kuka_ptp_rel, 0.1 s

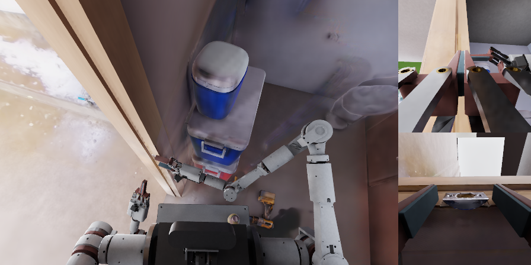R joints 19 93 -18 -123 -12 56 32, 323 188 906, 34 94 0, 0 -1 100, 67. L joints 129 94 -70 -119 24 -58 -11, 234 245 871, 56 -29 77, -42 -90 -3, 0. Camera 41 -2 1716, 46 3 -89, 2 -100 -2

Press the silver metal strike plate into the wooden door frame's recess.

R: PTP_REL {A1 -0.04, A2 0.13, A3 -0.04, A4 -0.04, A5 -0.01, A6 0.23, A7 -0.02}
R: GRIP(70.1)
